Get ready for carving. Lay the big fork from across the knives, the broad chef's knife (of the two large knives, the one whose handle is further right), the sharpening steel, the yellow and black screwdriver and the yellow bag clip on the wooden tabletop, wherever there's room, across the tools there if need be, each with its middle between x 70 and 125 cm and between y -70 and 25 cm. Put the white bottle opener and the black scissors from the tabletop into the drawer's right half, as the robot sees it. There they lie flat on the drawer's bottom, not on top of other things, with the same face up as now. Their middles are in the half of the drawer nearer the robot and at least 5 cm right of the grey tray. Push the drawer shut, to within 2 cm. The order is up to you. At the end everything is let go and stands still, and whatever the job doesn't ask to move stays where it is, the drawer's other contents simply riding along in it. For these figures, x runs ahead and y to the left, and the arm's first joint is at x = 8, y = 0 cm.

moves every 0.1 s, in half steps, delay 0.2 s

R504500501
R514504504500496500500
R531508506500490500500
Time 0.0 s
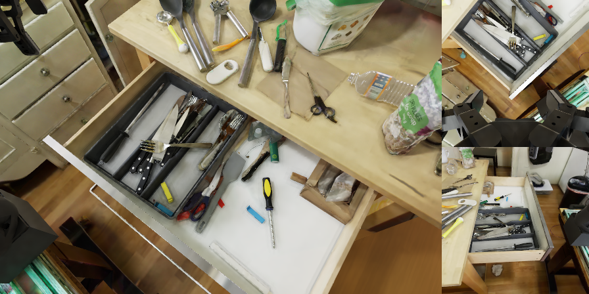C563 R427579343501600500515500401085

R549516508500484500500
R567522511500480500500
R581528510500478502500
R595534510500474502500
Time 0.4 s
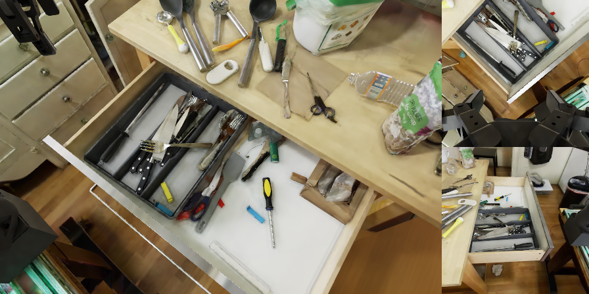C563 R433581344501600500522500402085

R608544508500470502500
R616554507500466500500
R625564502500462500500
R632572494500460500500
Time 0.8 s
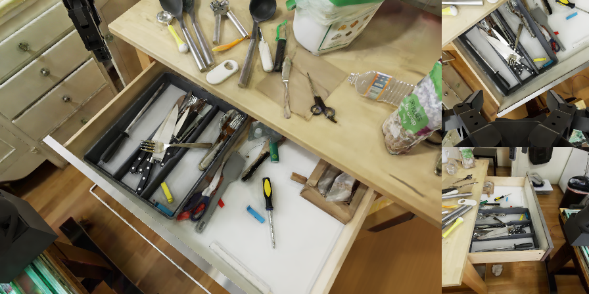C563 R451587346501600500539500408085

R637584487500458502500
R639594481500458502500
R636606475500456502500
R633614466500456502500
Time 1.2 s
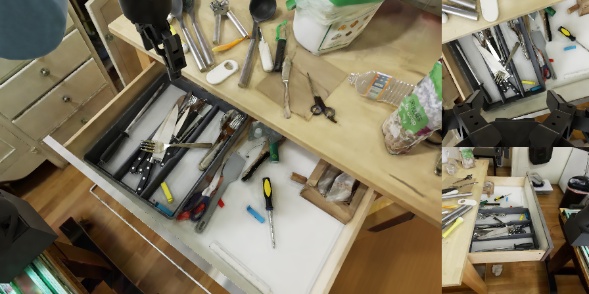C563 R479603344501600500564500423085

R628624460500456502500
R623630453500456502500
R613636448500456500500
R602638442500456500500
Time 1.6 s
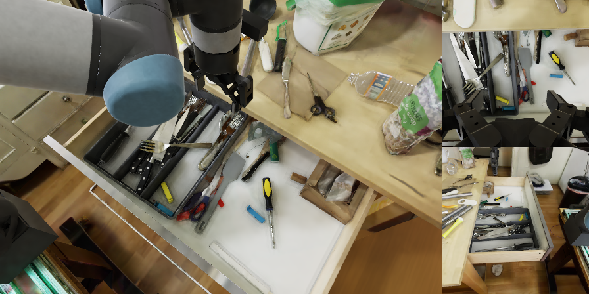C563 R501621338500600500581500441085

R590642439500458502500
R578640437500458502500
R567638436500460502500
R554632436500464500500
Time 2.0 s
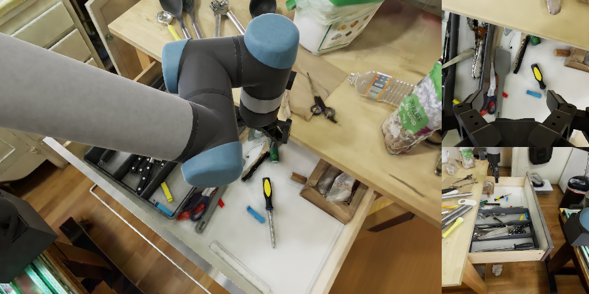C563 R521649327500600500595500469085

R544626441500468502500
R535616446500470502500
R526602451500472502500
R517588458500478500500
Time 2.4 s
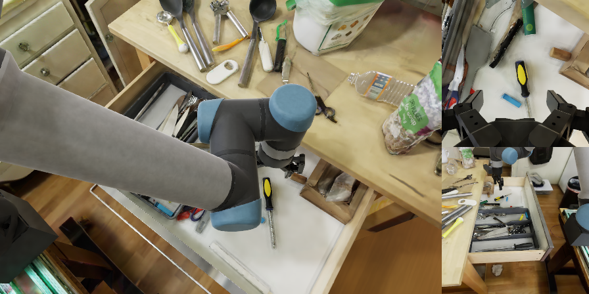C563 R530670317500600500599500488085

R512572465500482500500
R507556475500488502500
R502534484500492502500
R499518492
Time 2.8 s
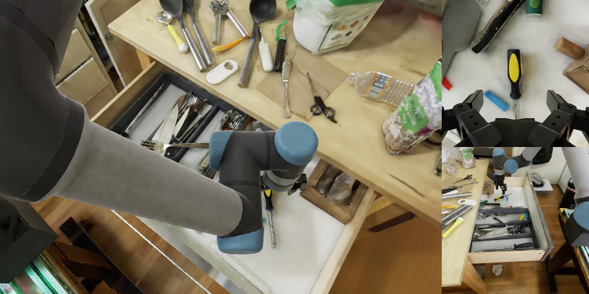C563 R534685309500600500600500503085

R497508496
R496506498
R496506498
R496506498
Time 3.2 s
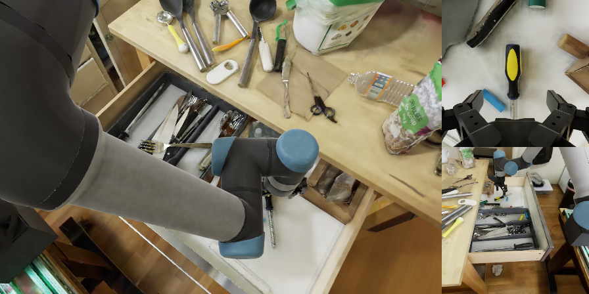C563 R534687309500600500600500505085

R494506499
R496504499
hold
hold
hold
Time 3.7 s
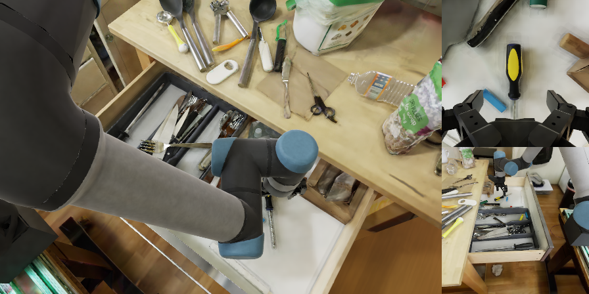C563 R534687308500600500600500505085

hold
R498512498500500500460
R499524494500500500460
R499530494500500500460
R499528496500500500469
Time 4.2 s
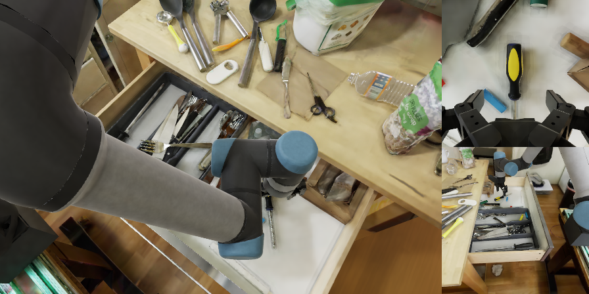C563 R534689308500600500600500505075

R500526498500500500485
R502526498500500500494
R502524498
R504518501
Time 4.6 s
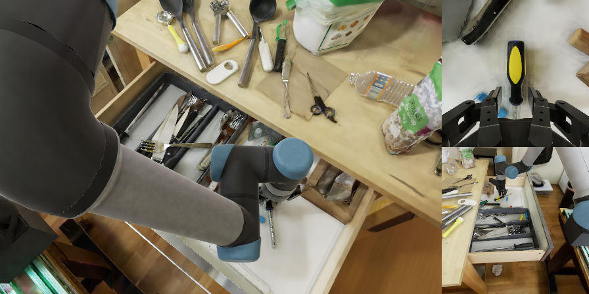C563 R533694308499600500600501505037

R504512501
R504508501
R504504501
hold
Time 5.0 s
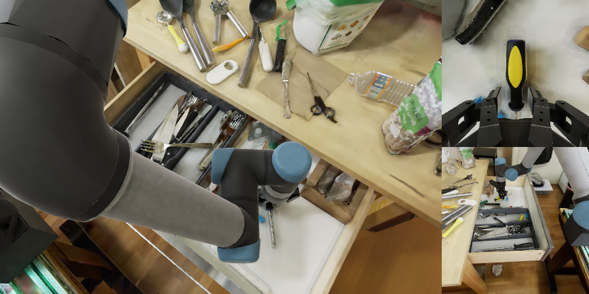C563 R533698307499600500600501505037

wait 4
R500498500
hold
R500498500500500500463
R500496500500500500463
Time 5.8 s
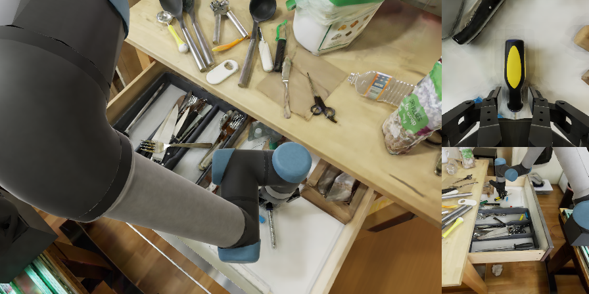C563 R534698307500600500600500505037

R500498500500500500466
R500498500500500500480
R500498500500500500479
R500498500500500500479
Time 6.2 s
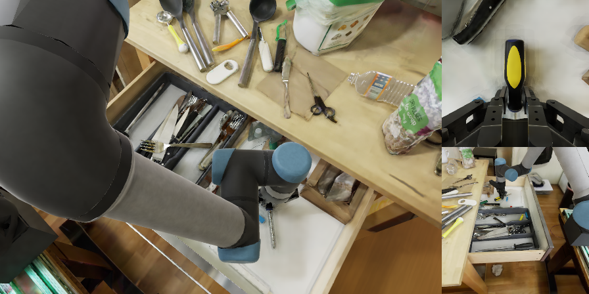C563 R534698307499600500600501505021

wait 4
R500486500
R500474500
R500466500
R500468500
R500468500
R500480500
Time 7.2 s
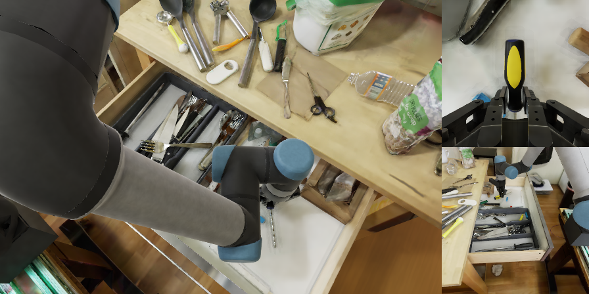C563 R534693307500600500600500505021

R500492500
hold
hold
R489486521500496500490
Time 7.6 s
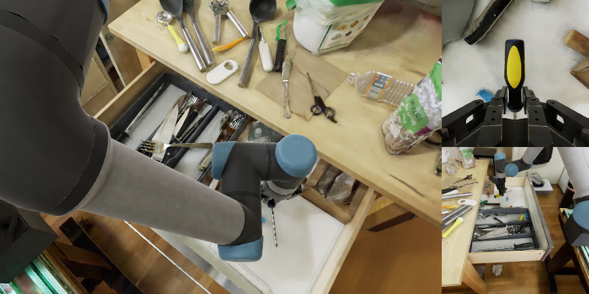C563 R534690307500600500600500505021

R458450575499488504490
R413400644497476508490
R361360694495466511490
R316340711493460511490
R370396633495474507490
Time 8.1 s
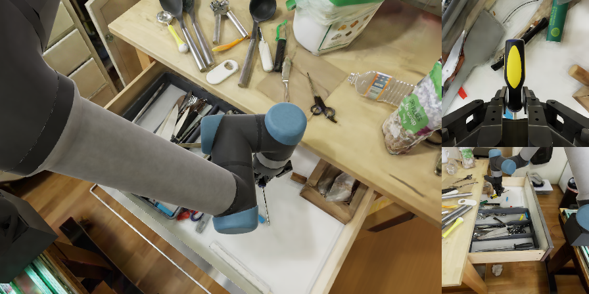C563 R524679324496600499599504514021

R359404613493474505490
R340406601493472507490
R307390611491466507490
R371430562495478505490
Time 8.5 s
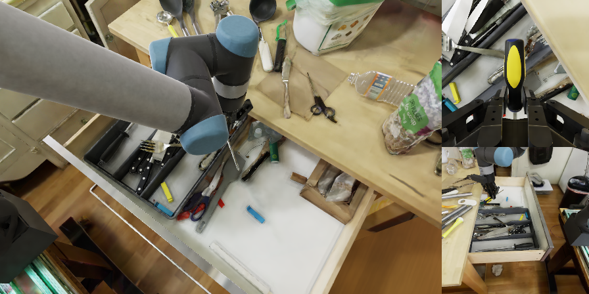C563 R496657351491599493594510533021

R440470527498490502490
R487494506
hold
hold
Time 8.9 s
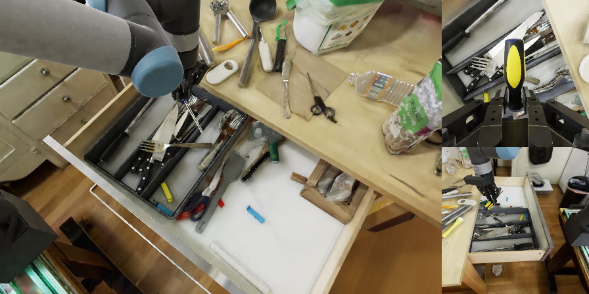C563 R474645362490599489589514544021

hold
R497500520
R488496575502500496490
R473492648505498493490
R445490713507496489490
R414488751509496489490
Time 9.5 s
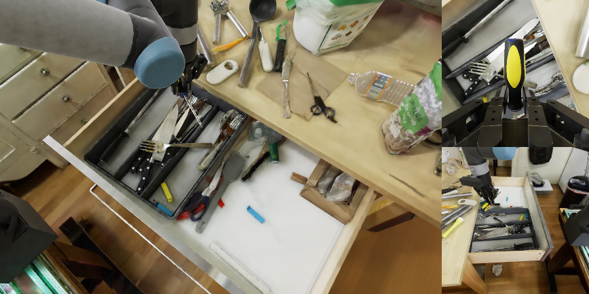C563 R473644370491599490589512545021

R381488759511496491490
R361490738513496494490
R367494689511496495490
R404498619506498497490
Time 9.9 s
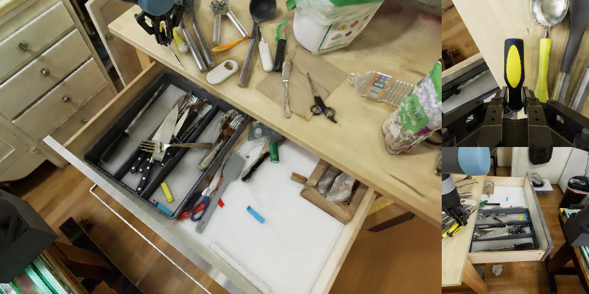C563 R456642415498600496588504547021

R455500555
R488502515
hold
hold
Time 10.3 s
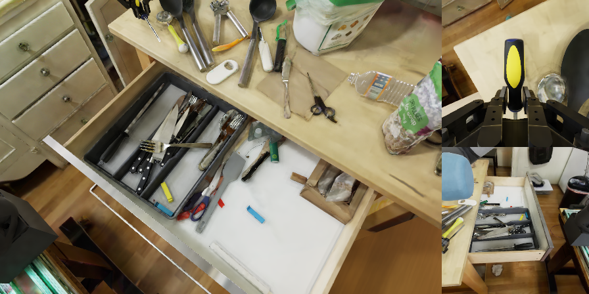C563 R441641435500600500587500549021

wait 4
R500512500
R500524500
R500532500
R500532500
R498530498
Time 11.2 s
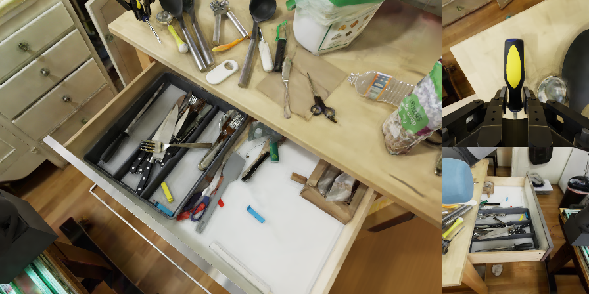C563 R441644435500600500587500548021

R498522498
R498512498
R498508498
R498506498500498500514
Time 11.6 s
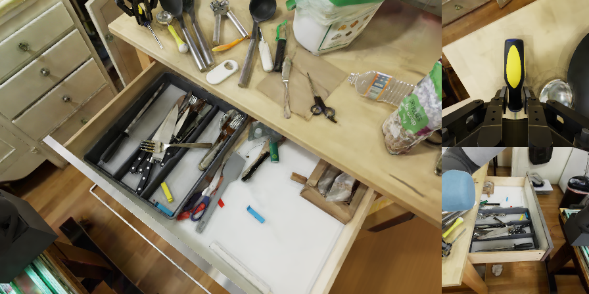C563 R441648435500600500587500548021

R498504498500498500510
R498502500500500500510
hold
hold
